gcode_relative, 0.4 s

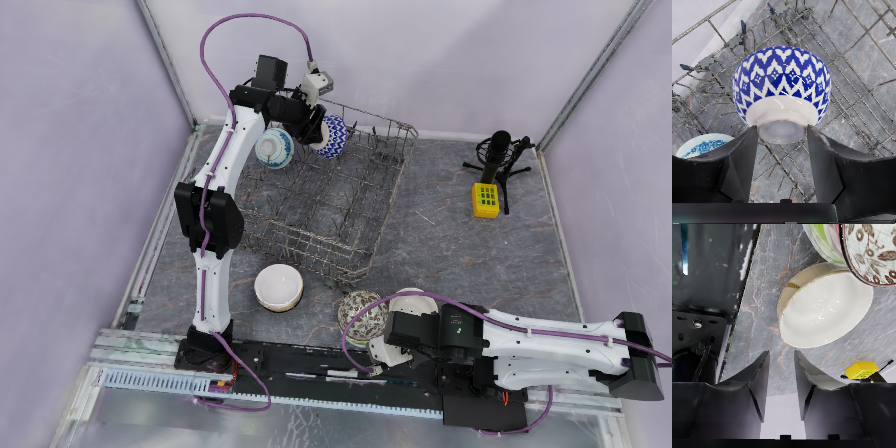R 72 -161 109, 23 10 -97, 88 40 25, 26. L 520 133 238, 47 -62 -62, -80 -61 0, 49. Camera -161 27 940, 51 4 -86, 9 -100 1

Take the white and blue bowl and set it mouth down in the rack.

T1 G91 G1 X5.7 Y3.8 Z-34.6 A0.3 B0.1 C0.5 S26.4
T2 G91 G1 X3.1 Y-6.4 Z-46.0 A3.7 B2.7 C0.2 S6.6
